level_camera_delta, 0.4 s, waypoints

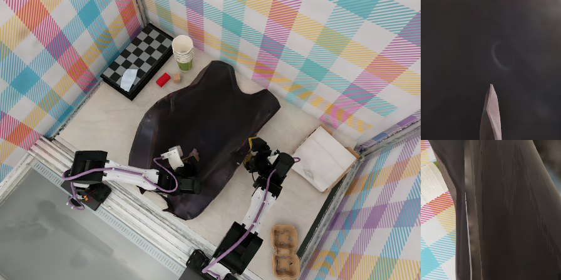R 147 1130 321, -41 42 81, -20 83 -53, 60. L -73 1197 290, 32 59 74, 79 -60 14, 10. Camera 1293, 0 96 29, 100 0 0

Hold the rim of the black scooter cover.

R500500500500500500460 L500500500500500500490
